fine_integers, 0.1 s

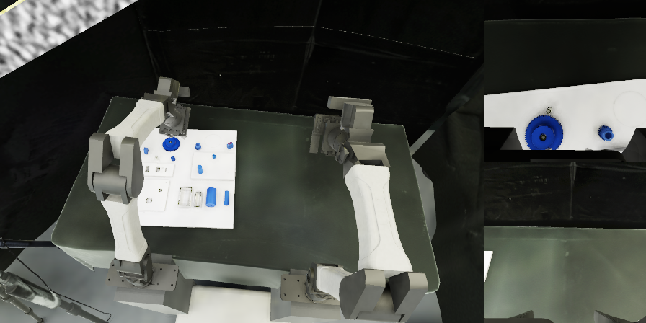R 345 -246 242, 76 0 -65, 0 -100 -1, 72. L 450 222 78, 44 -2 -90, -6 -100 0, 41. Camera -118 -25 899, 51 2 -86, 7 -100 3
34469,-24571,24219,-28469,114,-13076,7223,44998,22243,7806,30477,-858,7142,4068

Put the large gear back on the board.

34465,-24572,24200,-28475,102,-13072,7382,43926,25121,6790,30698,49,6901,4438
